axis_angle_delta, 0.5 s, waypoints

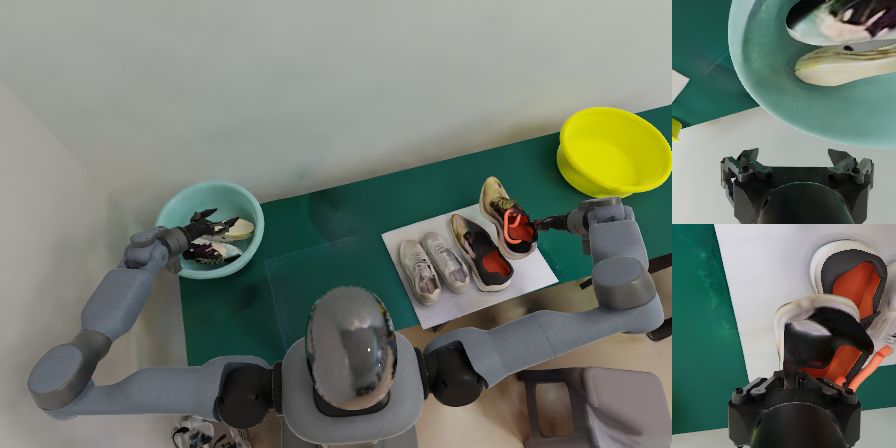R 454 -646 174, 45 22 -86, -20 97 14, 14. L 556 328 237, 66 -57 -49, 53 81 -23, 93. Camera -89 23 1331, 46 -3 -89, -9 -100 -2

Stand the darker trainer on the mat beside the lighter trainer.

right position: -2.5 -2.8 -1.3; rotation: -0.90 -0.09 0.42 1.2; gripper: 0.0
left position: 0.0 0.0 0.0; rotation: -0.05 -0.47 0.88 0.1
